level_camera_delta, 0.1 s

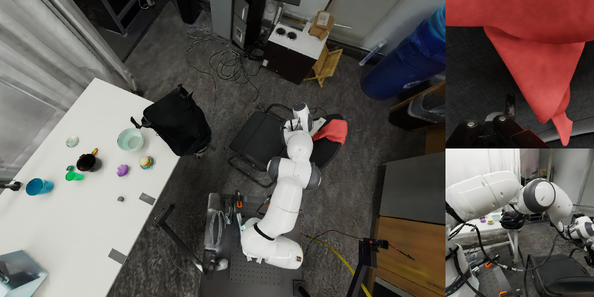R 637 1114 418, 55 81 -20, -65 26 -72, 71. Camera 1089, 0 96 27, 100 0 0

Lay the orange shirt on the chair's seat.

R507511506503499501501
